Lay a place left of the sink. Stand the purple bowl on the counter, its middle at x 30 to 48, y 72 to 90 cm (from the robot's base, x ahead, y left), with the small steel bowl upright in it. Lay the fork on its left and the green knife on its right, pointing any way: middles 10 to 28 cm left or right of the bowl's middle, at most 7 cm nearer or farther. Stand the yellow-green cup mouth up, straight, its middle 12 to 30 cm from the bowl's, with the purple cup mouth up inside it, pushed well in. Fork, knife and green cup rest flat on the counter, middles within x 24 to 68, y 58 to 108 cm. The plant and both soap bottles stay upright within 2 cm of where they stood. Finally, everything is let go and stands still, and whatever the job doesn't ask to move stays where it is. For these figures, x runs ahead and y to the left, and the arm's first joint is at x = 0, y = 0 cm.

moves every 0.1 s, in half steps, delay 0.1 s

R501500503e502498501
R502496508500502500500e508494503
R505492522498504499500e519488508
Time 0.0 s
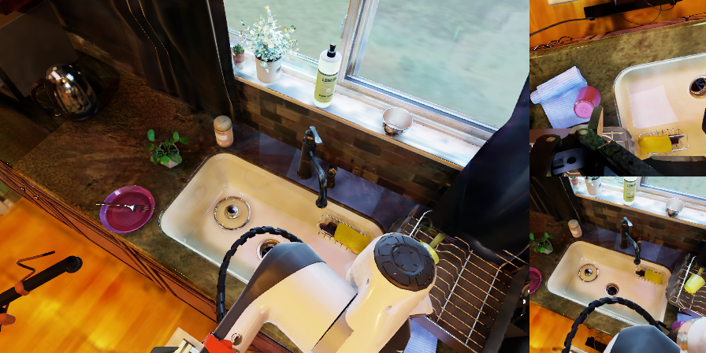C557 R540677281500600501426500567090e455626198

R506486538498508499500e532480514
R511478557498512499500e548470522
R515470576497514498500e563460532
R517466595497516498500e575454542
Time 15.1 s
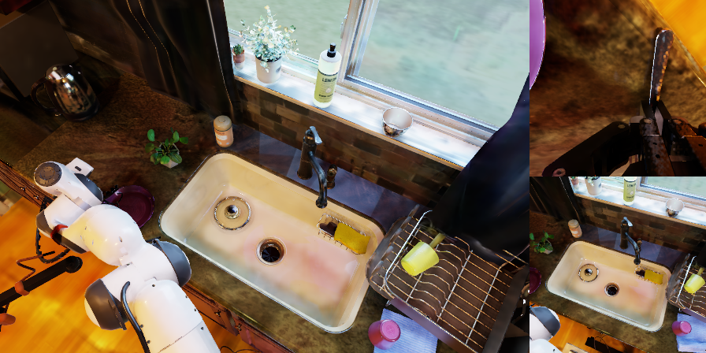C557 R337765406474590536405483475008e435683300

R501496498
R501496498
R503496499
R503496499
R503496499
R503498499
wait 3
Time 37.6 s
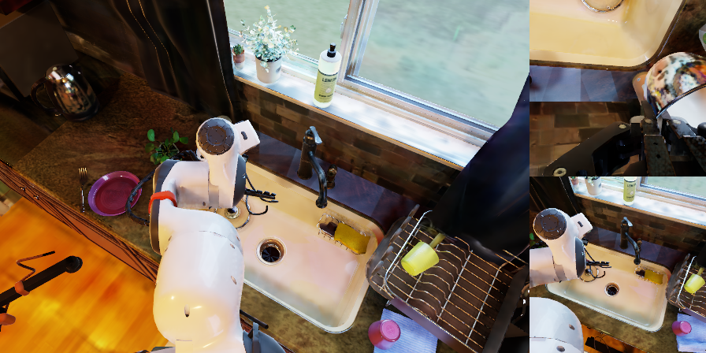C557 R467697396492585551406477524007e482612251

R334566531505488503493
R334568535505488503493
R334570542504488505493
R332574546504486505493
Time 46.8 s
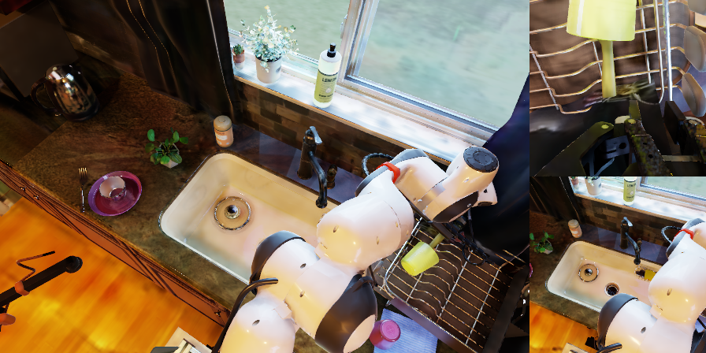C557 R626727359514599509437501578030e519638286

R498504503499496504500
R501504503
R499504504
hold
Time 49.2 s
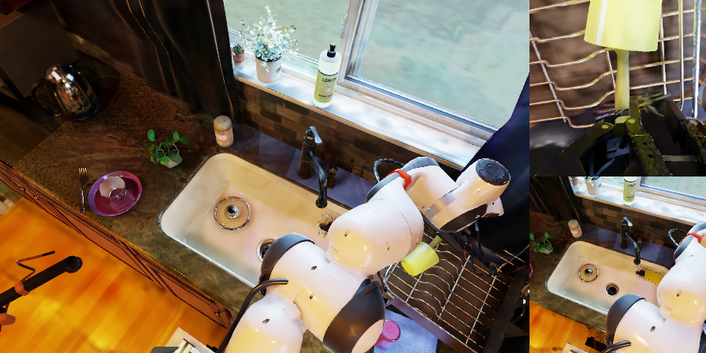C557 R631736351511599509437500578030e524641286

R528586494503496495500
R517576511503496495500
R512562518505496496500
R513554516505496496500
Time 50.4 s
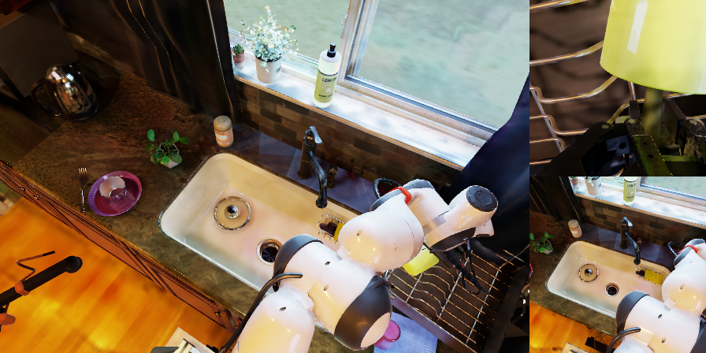C557 R635754350512599509437500578030e529649289

R511508509
R507508504
R505504503
R501502503
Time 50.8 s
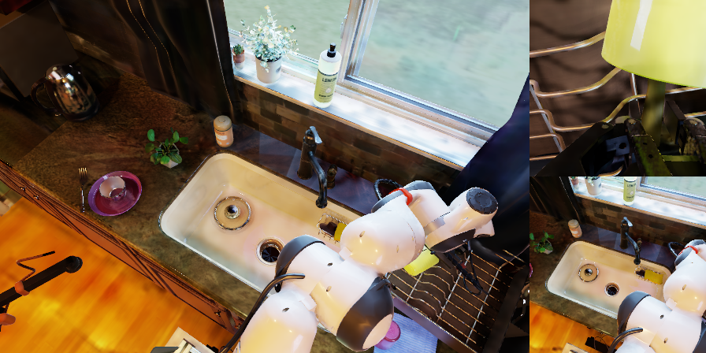C557 R636755351513599511436500577030e529649289

hold
hold
hold
R499500502500500500471
R499500502500500500471
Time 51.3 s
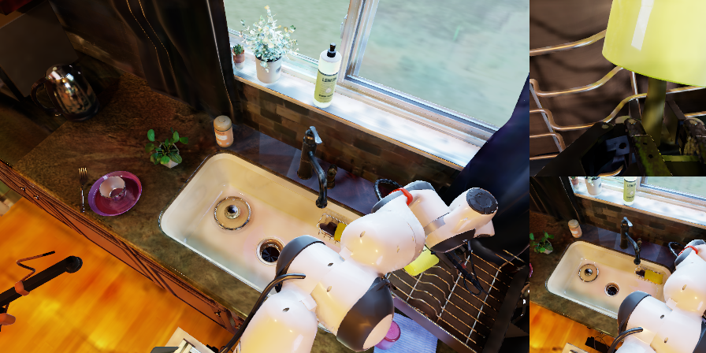C557 R636755352513598511436500577027e529649289

R500500500500500500473
R499500497500500500481
R499500497500500500481
R499500497500500500481
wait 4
R493488493
R489476488
R487458487
R485440486
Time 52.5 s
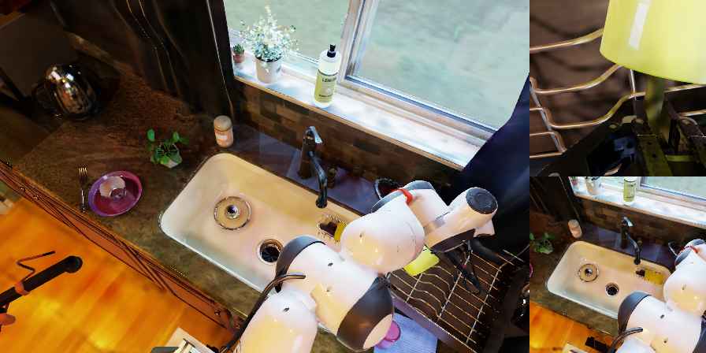C557 R636754352514598512436500577020e529649288

R484430485501502498490
R479428484502502497490
R476434482508504488490
R474442481513504480490
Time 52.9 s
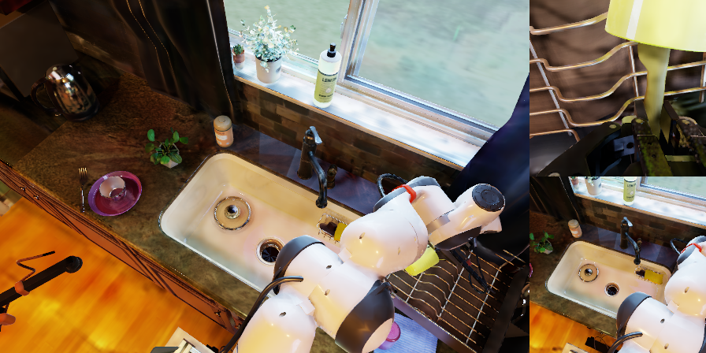C557 R638745353517597516437499577020e527645286

R476448482516506475490
R475452484519508474490
R497458493514510483490
R521462504508512491490
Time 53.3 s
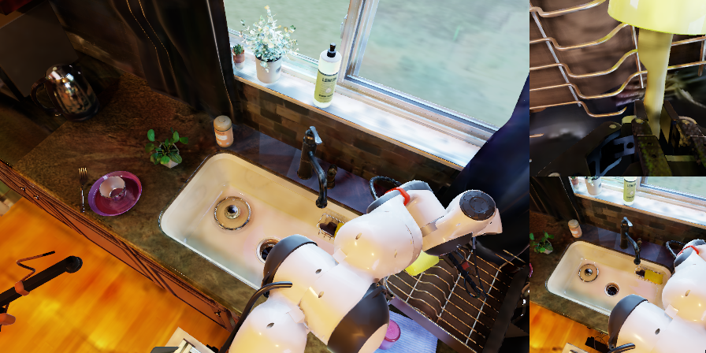C557 R640739353532592524439500579020e524640284

R545466515505514496490
R566468527502516497490
R580472535502518497490
R583478537500518500490
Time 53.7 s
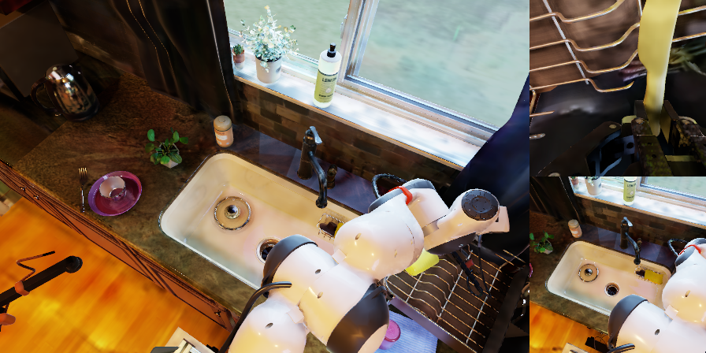C557 R647733355536590525443500582020e525641285

R564488530499514502490
R547462526498508503490
R534434522496504502490
R522422517
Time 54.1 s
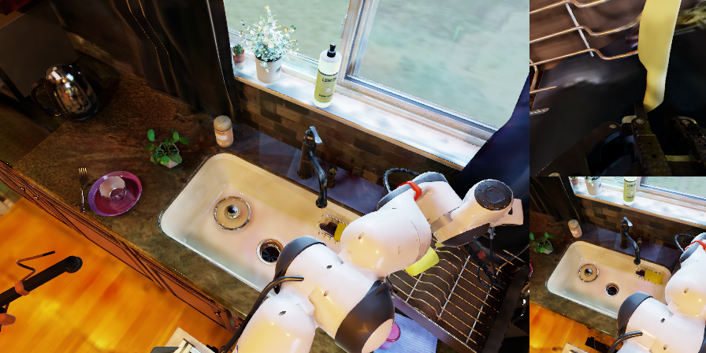C557 R655729359538589525446499584020e529647287

R514422512
R505450503495504504490
R499474497495504504490
R497492493495506504490
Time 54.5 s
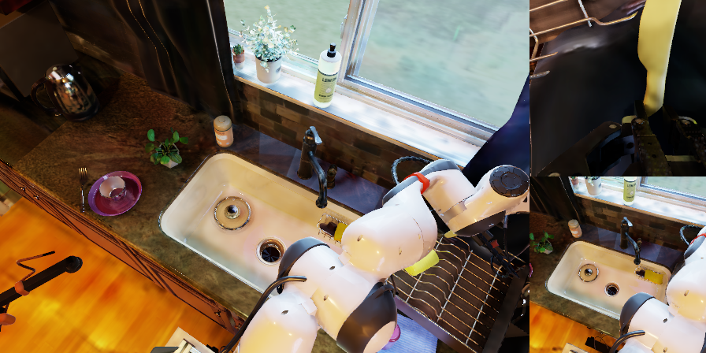C557 R657720362538589526445499584020e530647287

R497498491494506506490
R495498492494506506490
R495498492493506503490
R499496494494504501490
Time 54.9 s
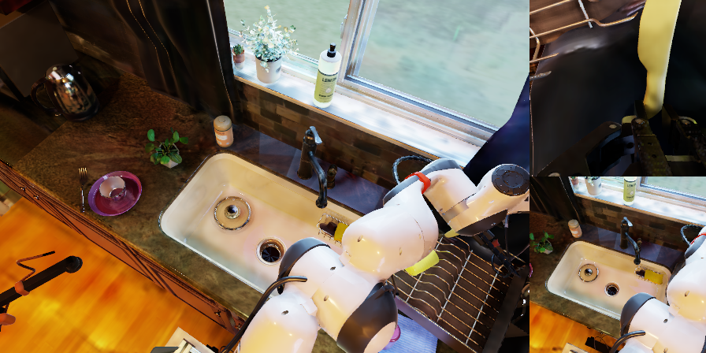C557 R657720361537589525446499584020e530647286

R499496497
hold
hold
hold
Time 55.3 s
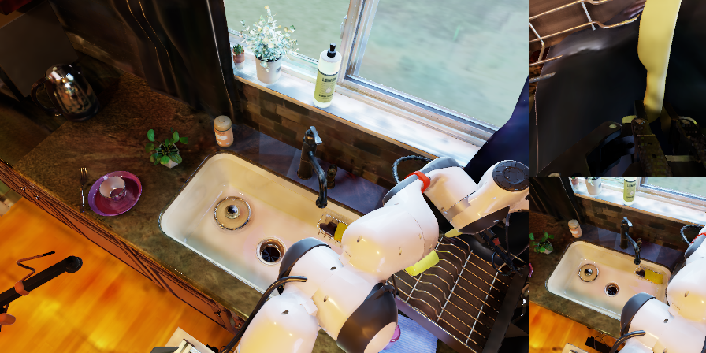C557 R657719361537590523447500585020e530647286

hold
hold
hold
hold
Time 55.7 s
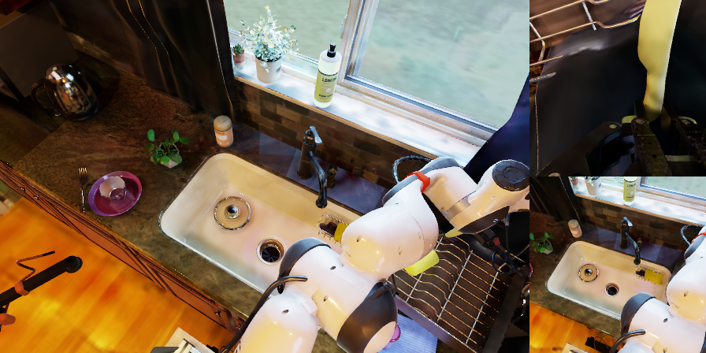C557 R657720361537590523447500585020e530648287

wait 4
R477492487
R454484475499498502490
R411468454498494503490
R373452434498492506490
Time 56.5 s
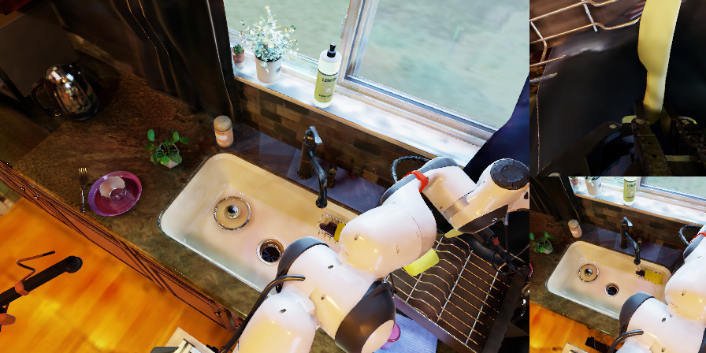C557 R656719360537590521447502585020e528645286

R335444423500490507490
R308444418500488507490
R287456421501486510490
R273468426502486511490
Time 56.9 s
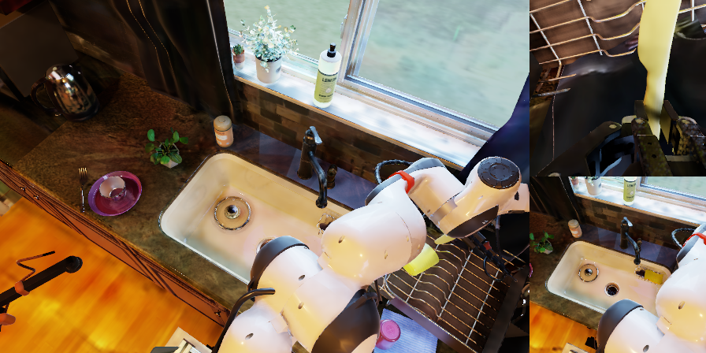C557 R637709350536592518445506583020e515629276

R269478437503484509490
R269484445503484509490
R268488456506482509490
R269490462506482509490
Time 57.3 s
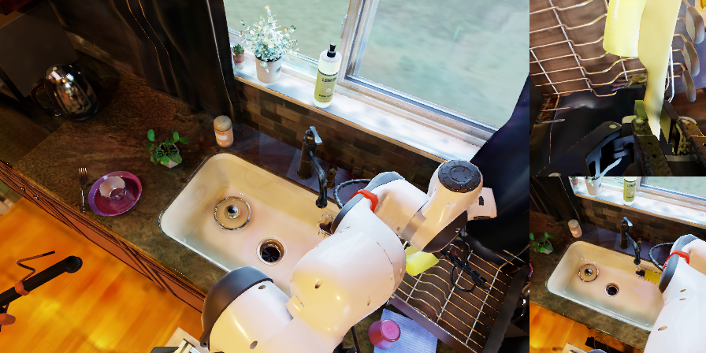C557 R609705343532593515441507580020e502616257

R269490469506482509490
R269490474505482510490
R272490480502482511490
R277492483501484510490
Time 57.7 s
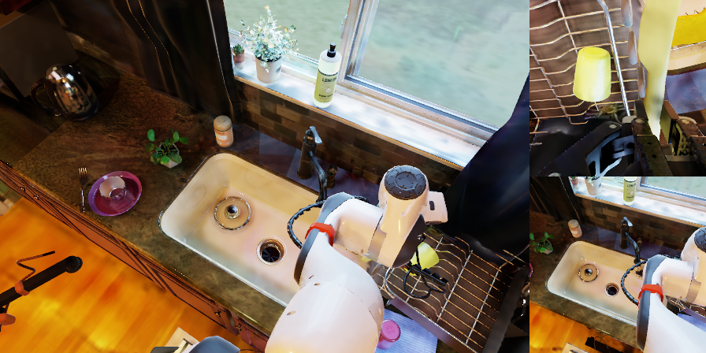C557 R584705340529594517437505577020e496612239

R282496489500484507490
R286502494500484507490
R292508500498484506490
R297512504498484506490
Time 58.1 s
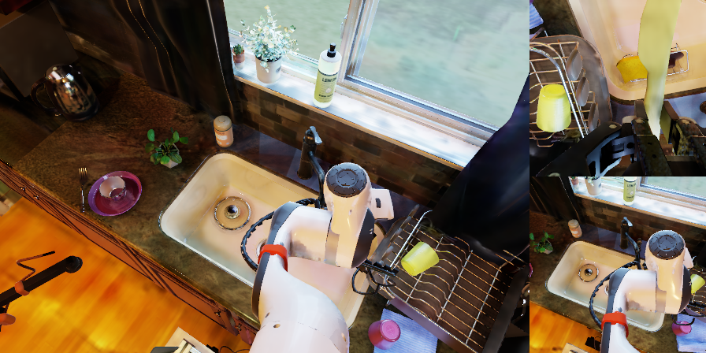C557 R554705342523596517432504573020e491612225

R302516511497484505490
R304520518497486505490
R308526527497486505490
R311530534496486507490
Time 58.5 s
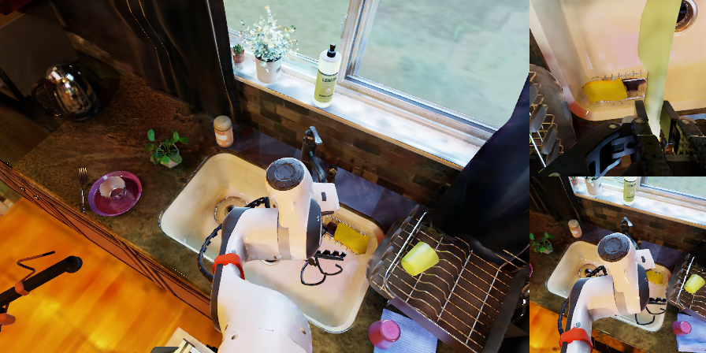C557 R522707346521596517427504568020e490612223

R315536542495488508490
R320542550495488508490
R326544561493488507490
R329546572493488507490
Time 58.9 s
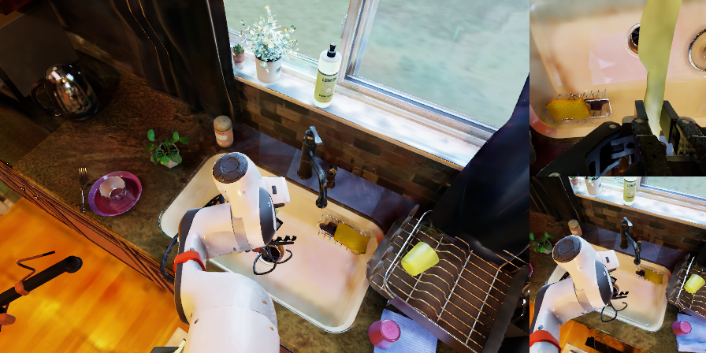C557 R496713352517597516423503563020e488611229

R329548582493488507490
R326550587495488508490
R325552589495488508490
R324552591495488508490
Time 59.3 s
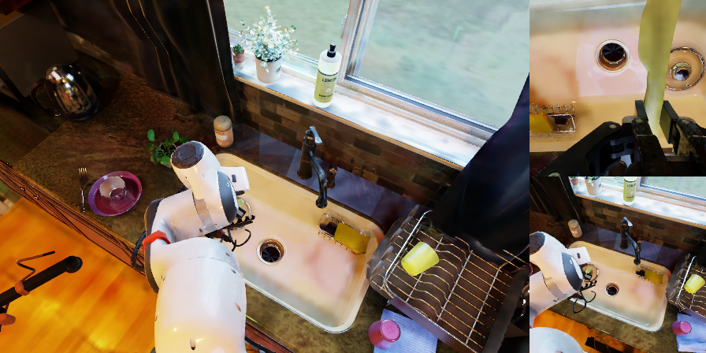C557 R472719362514598513419504559020e484612245

R323556588495488508490
R324560586495488508490
R323568581495488508490
R324572576495488508490
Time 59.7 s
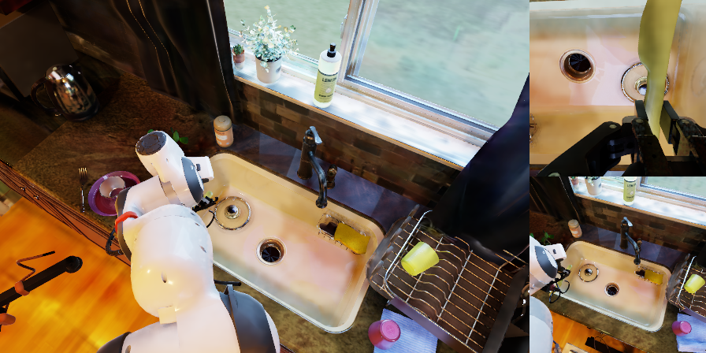C557 R451726372512599511417504555020e477615260

R324578572493488510490
R324582569493490510490
R326590566493490510490
R328594559493490510490
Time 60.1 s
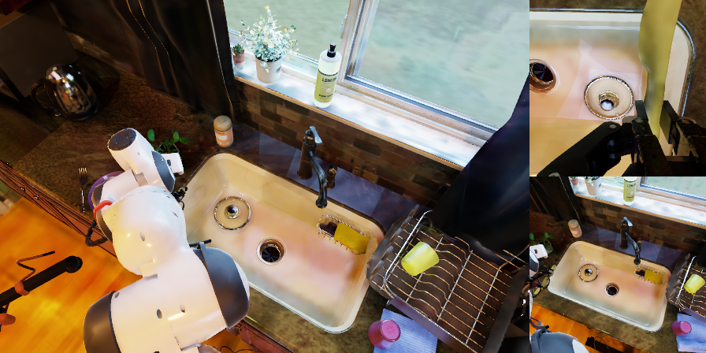C557 R425739383509599510413503550019e467625278

R340596551493490510490
R352594544493490510490
R386582533495492508490
R414570525495496508490
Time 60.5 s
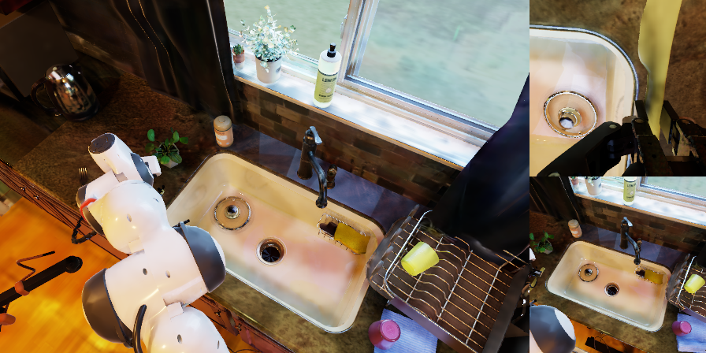C557 R407751388506599508411502546019e458636289

R442558515496498507490
R460550510496498507490
R469546504498498506490
R471544500498498506490
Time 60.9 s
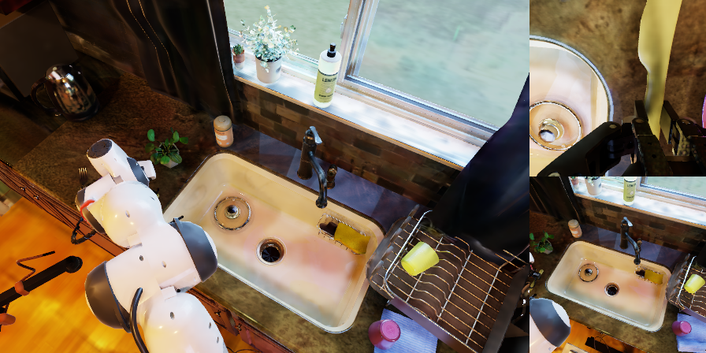C557 R401763391506600506411503545019e454645295

R471530500500498507490
R473516501500498507490
R473504501502498508490
R475502498500498507490
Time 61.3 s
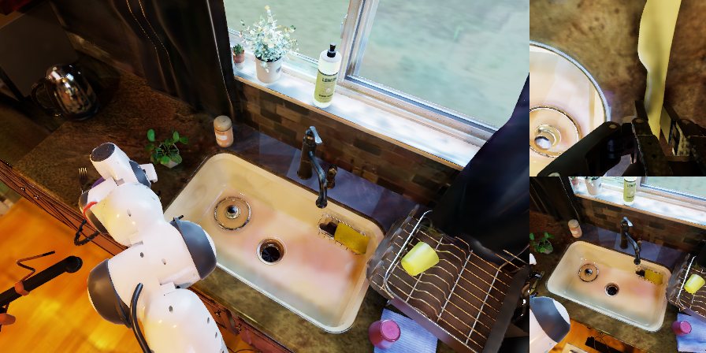C557 R401766391506600506411503545020e453647297

R475500498500498507490
R475500498500498507490
R478500497501498506490
R485502497
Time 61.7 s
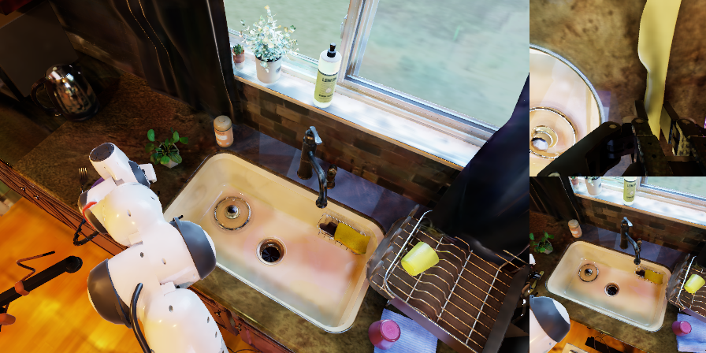C557 R399766391504600506411501545020e453648297

R492502497
hold
hold
hold
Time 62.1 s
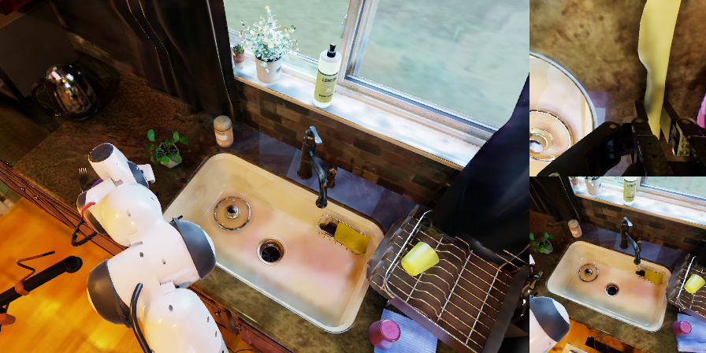C557 R398766391503600506411500545020e453648297

hold
R501500498500498500514
R501500498500498500510
R501502498500498500510
hold
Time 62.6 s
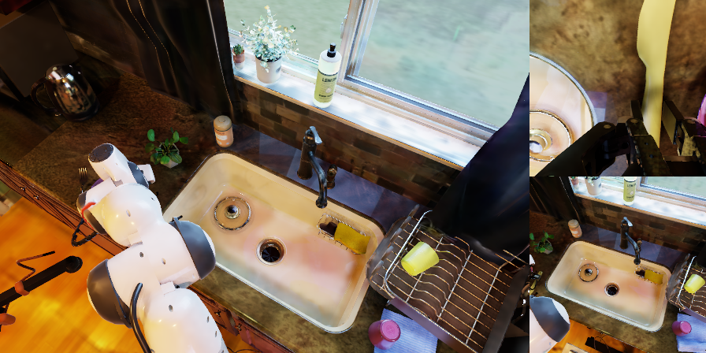C557 R397767391503600506410500544029e453648297

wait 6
R504498498
R502480497
R502464497
R502442494
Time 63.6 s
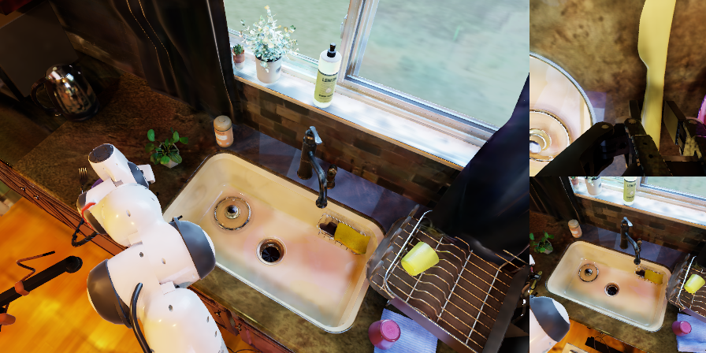C557 R397767391503600506410500544029e453648297

R501422491
R503424488
R505432482
R507454478495500497500
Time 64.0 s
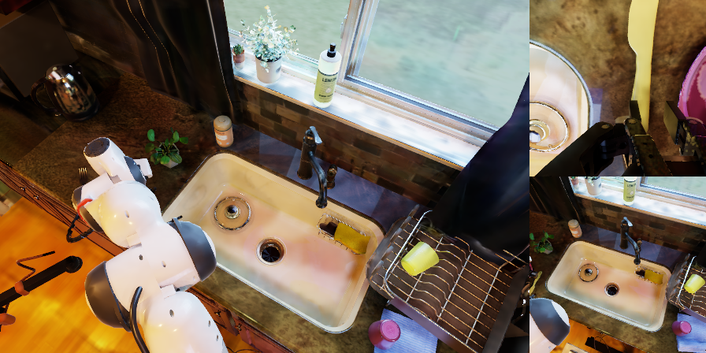C557 R396759393502600509410498544029e454645295

R509474479495500497500
R509486479493502496500
R509492479493502496500
R508490481495502497500
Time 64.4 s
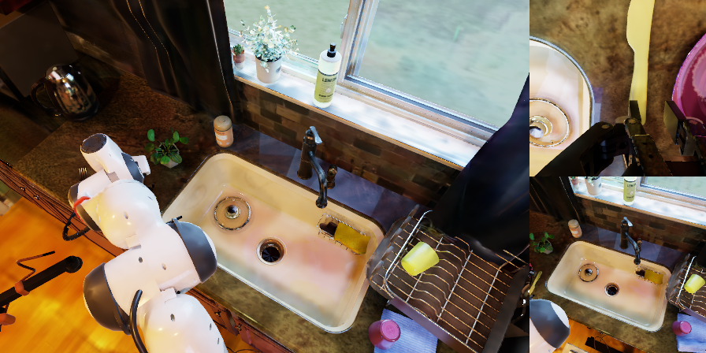C557 R396755392502600508410498544029e454643294

R506490483495500497500
R506488487
R505490489
R503492495
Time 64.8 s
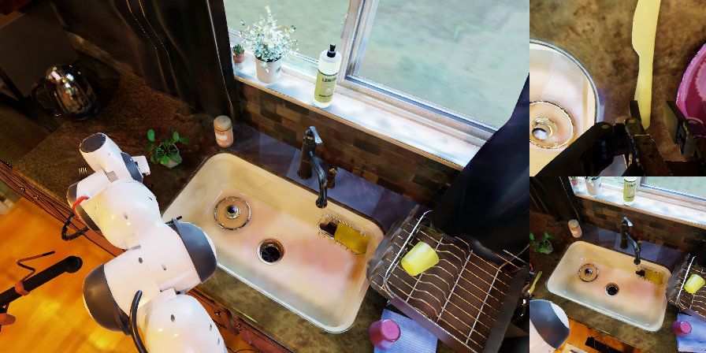C557 R397754390503600506410500544029e454642293

R502498497
hold
hold
hold
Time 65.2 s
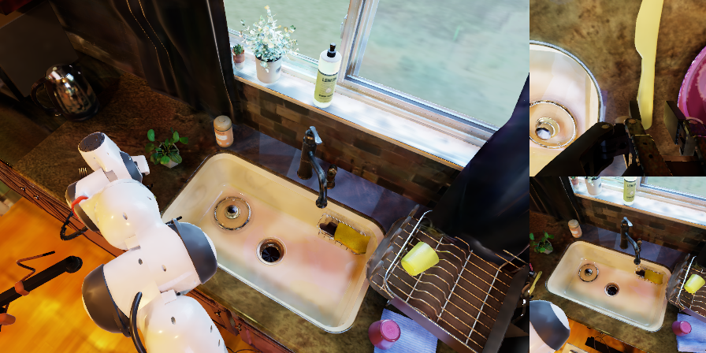C557 R397754390504600506410501544029e455642293

hold
hold
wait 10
R519482500501502503540
R538464496499504504540
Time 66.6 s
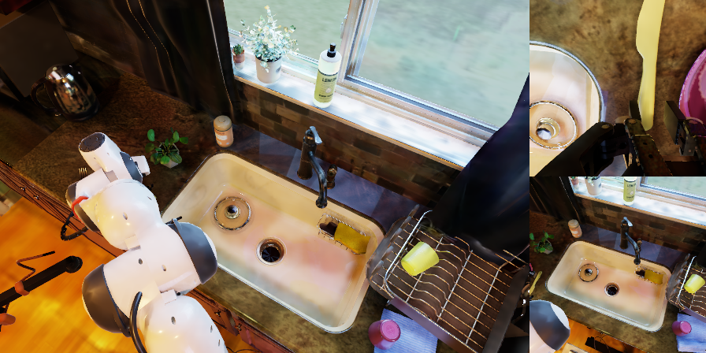C557 R398754390504600506410501544032e456641292

R575432487501506506540
R607408474500506507538
R634392459502506508528
R649386444501506510519
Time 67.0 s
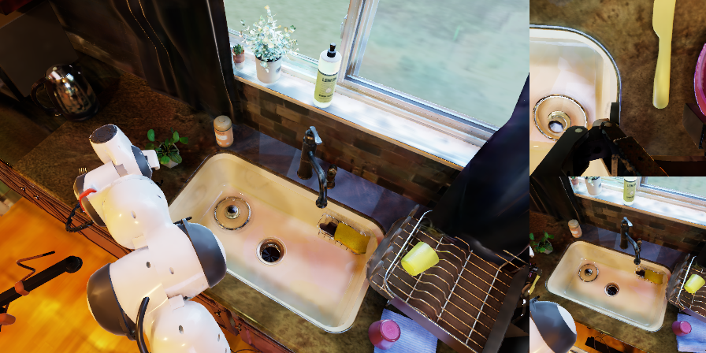C557 R410744391501600506412498548071e462634288

R657394431501506510509
R658404422501506510500
R662420417502508508500
R663430415502508508500
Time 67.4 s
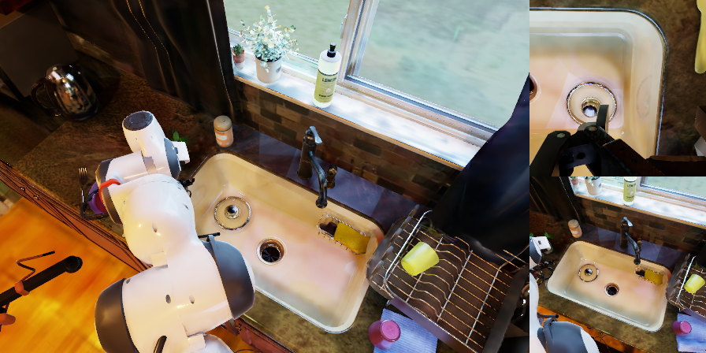C557 R431730386496600506415494552080e472623276

R665442412502508508500
R664448409503506509500
R664452409503506509500
R662454410503506509500
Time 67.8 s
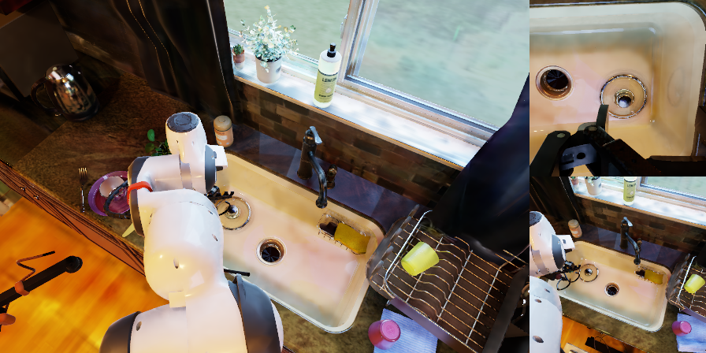C557 R456721376492600506418490556080e480615261

R659454410503508509500
R657452409502508511500
R654454410501506510500
R655452412500506512500
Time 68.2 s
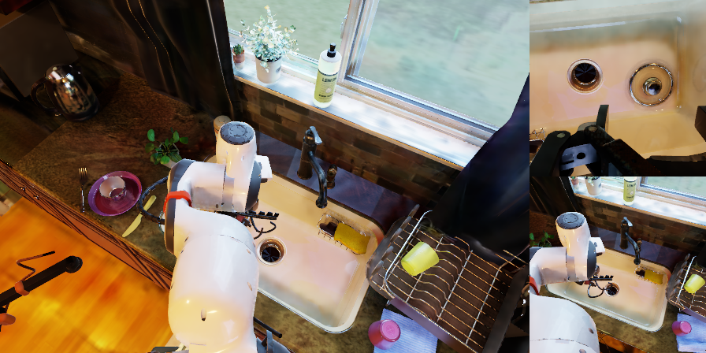C557 R485714364488599509422485561080e486611245

R654456417500506512500
R655460420500506512500
R656466425500506512500
R657470431500506512500
